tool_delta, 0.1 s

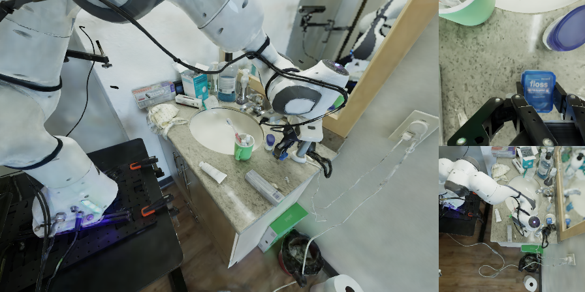R 247 475 449, -8 99 12, 75 -2 66, 40. Camera 518, 1 70 72, 100 -1 0

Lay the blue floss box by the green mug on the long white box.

R510479479503501500460
